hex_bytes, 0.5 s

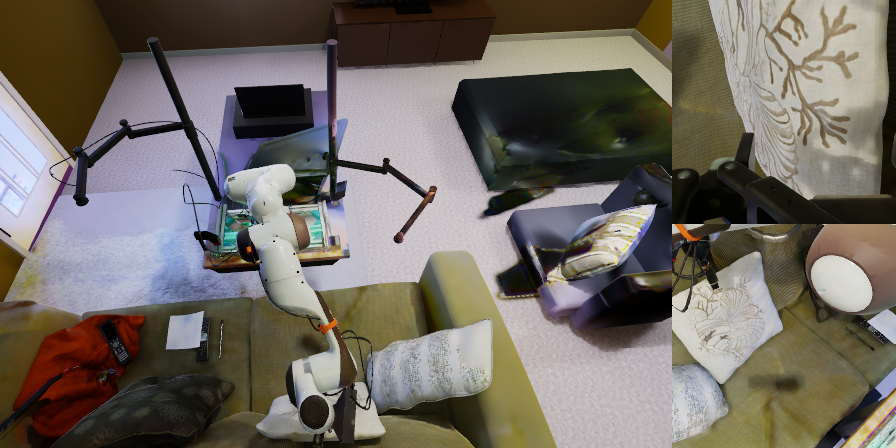R -45 1264 157, 1 100 8, -9 9 -99, 88. Camera 1648, 0 81 58, 100 0 0

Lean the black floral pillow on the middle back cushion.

51F85468A79A7777A4000
